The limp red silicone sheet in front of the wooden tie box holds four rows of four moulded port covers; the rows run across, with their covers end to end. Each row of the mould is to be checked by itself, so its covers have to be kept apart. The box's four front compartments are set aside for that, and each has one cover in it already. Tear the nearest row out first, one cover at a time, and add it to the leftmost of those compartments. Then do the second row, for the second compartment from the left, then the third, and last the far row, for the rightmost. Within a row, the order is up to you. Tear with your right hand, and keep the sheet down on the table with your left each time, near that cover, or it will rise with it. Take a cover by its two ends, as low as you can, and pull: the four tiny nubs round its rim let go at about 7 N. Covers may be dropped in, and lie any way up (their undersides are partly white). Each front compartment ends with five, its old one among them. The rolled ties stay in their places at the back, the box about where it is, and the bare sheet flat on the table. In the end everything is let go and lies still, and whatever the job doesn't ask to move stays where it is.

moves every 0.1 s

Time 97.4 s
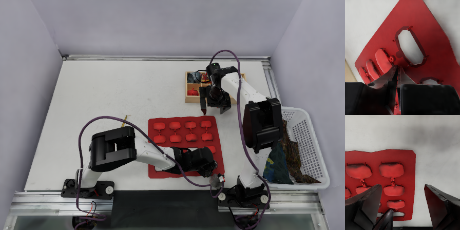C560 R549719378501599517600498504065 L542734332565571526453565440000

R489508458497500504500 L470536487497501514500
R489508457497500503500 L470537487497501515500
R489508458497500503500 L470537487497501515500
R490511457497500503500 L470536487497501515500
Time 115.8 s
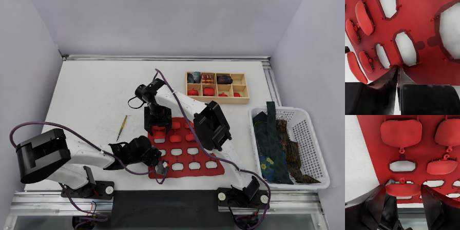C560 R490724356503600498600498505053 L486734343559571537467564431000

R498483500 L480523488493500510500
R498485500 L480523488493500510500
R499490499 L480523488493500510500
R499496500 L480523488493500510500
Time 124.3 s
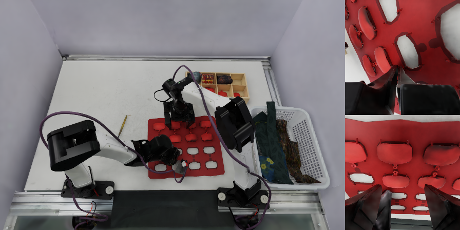C560 R511726364497600505600503509065 L505734344562570535464565433000

R493513486497502499500 L473529488494500514500
R495511488498502499500 L473529488494500514500
R495512488498502499500 L473529488494500514500
R495513488498502499500 L473529488494500514500
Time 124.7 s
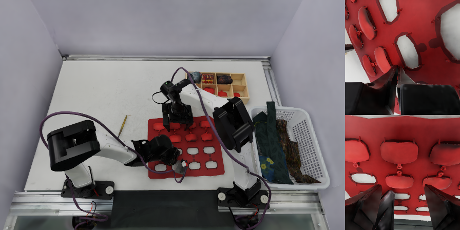C560 R509728363496600505600503509065 L505734344562570535464565433000

R495512488498502498500 L473529488494500514500
R494513488497502498500 L473529488494500514500
R494513488497502498500 L473529488494500514500
R496511489 L473529488494500514500
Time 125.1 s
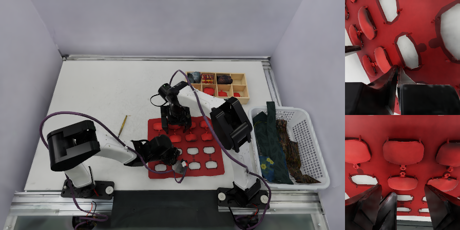C560 R508730361497600503600503508065 L505734344562570535464565433000

R497508491 L473529488494500514500
R498505493 L473529488494500514500
R499505493 L473529488494500514500
R500505492 L473529488494500514500
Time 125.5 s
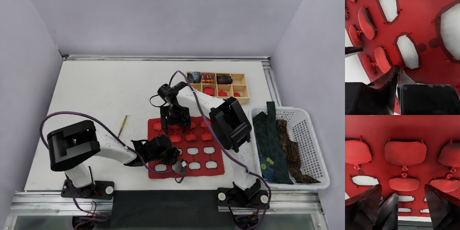C560 R507730361497600503600503508065 L505734344562570535464565433000

R500505493 L473529488494500514500
R500505493 L473529488494500514500
R500503495 L473529488494500514500
R500501498 L473529488494500514500
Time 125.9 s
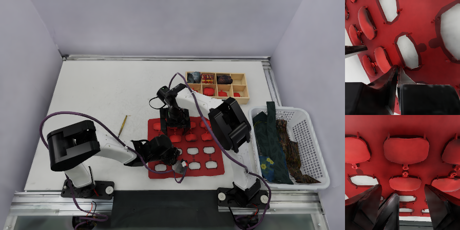C560 R507731359498600502600502507065 L505734344562570535464565433000

L473529488494500514500
L473529488494500514500
L473529488494500514500
R502505498499500499500 L473529488494500514500
R503511495498500498500 L473529488494500514500
R504517494497500497500 L473529488494500514500
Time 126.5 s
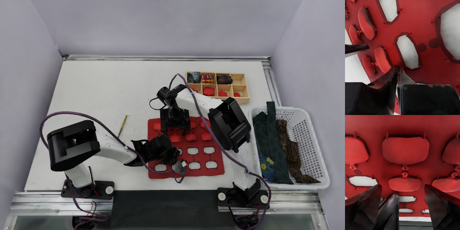C560 R508733358499600501600501506065 L505734344562570535464565433000

R505521493495500496500 L473529488494500514500
R505524494495500495500 L473529488494500514500
R506525493494500495500 L473529488494500514500
R505522494495500495495 L473529488494500514500
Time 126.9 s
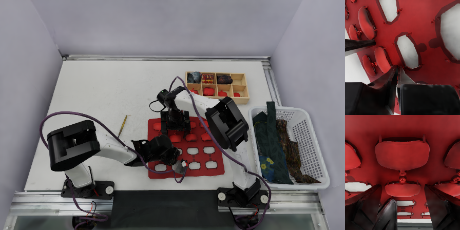C560 R508736357501600499600500506065 L505734344562570535464565433000

R505521494495500495495 L473529488494500514500
R505521494495500495487 L473529488494500514500
R506521494496500495490 L473529488494500514500
R505518495497500496483 L473529488494500514500
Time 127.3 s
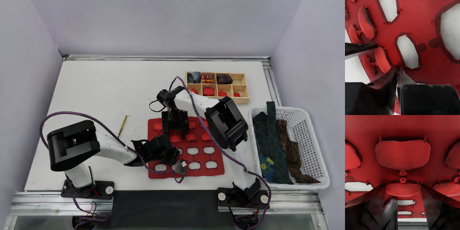C560 R508736357501600498600499506053 L505734344562570535464565433000

R504515497498500497488 L473529488494500514500
R503510498499500498488 L473529488494500514500
R502505499500500499488 L473529488494500514500
R501501500501500499490 L473529488494500514500
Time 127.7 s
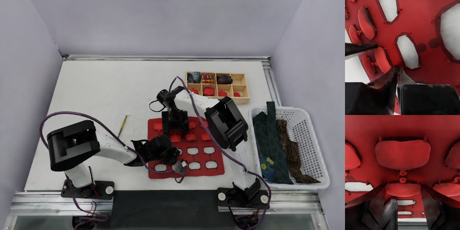C560 R508736357501600498600499506053 L505734344562570535464565433000

R500497501501500500490 L473529488494500514500
R500489501 L473529488494500514500
R500481501 L473529488494500514500
R500468501 L473529488494500514500
R499455502 L473529488494500514500
R499447502 L473529488494500514500
R499444502 L473530488494500514500
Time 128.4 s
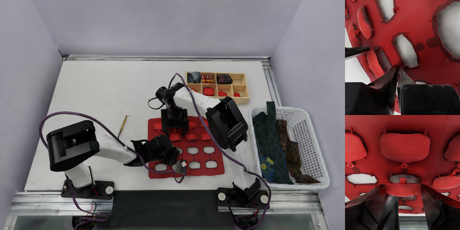C560 R507730358501600498600499506053 L505734344562570535464565433000

R501455500 L474530488493500513500
R504468497 L475529488494500513500
R505479496 L475529488494500513500
R503483498 L475529488494500513500
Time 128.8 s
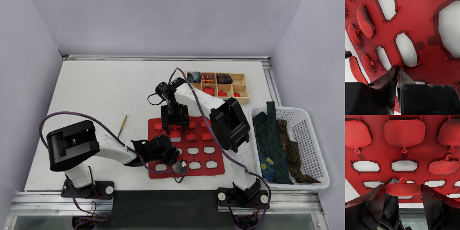C560 R508724357502600497600499506053 L504734344562570535464565433000

R501483500 L475529488493500513500
R500484501 L475529488494500513500
R499484502503500502490 L475529488493500513500
R499487503503500502490 L475529488493500513500
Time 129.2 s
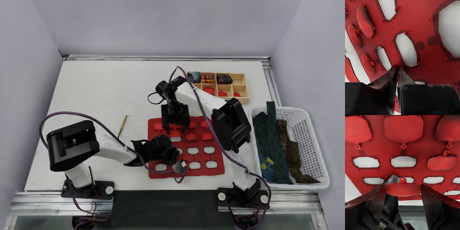C560 R508721357501600498600499506053 L504734344562570535464565433000

R500493502 L475529488494500513500
L475529488493500513500
R501503501 L475529488494500513500
R501504501 L475529488494500513500
R501504501 L475529488494500513500
R501504501 L475529488493500513500
R501504501 L475529488493500513500
R501504501 L475529488493500513500
R500503501 L475529488494500513500
R500503500 L475529488494500513500
R500503500 L475529488494500513500
R500503500 L475529488493500513500
R500503500 L475529488493500513500
R500503500 L475529488494500513500
R500503500 L475529488493500513500
R500503500 L475529488494500513500
